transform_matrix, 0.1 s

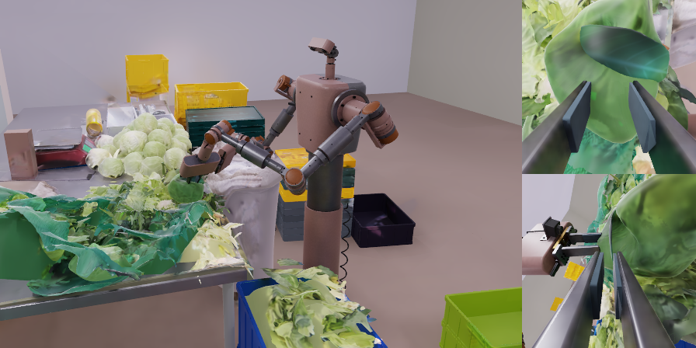R 523 -67 175, 77 60 -19, 20 -51 -83, 8. L 612 33 170, 13 -63 -76, -98 -19 -1, 31. Camera 942 1740 825, -32 -88 -34, -94 34 0
right matrix: 0.601 0.198 0.774 0.523 -0.608 -0.515 0.604 -0.067 0.518 -0.834 -0.188 0.175; gripper: 0.008
left matrix: 0.141 -0.981 0.135 0.612 -0.751 -0.194 -0.631 0.033 0.645 -0.012 -0.764 0.170; gripper: 0.031

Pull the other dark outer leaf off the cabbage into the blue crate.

right matrix: 0.602 0.205 0.772 0.527 -0.603 -0.518 0.607 -0.063 0.524 -0.831 -0.188 0.172
left matrix: 0.140 -0.981 0.135 0.612 -0.751 -0.194 -0.631 0.033 0.646 -0.012 -0.764 0.170
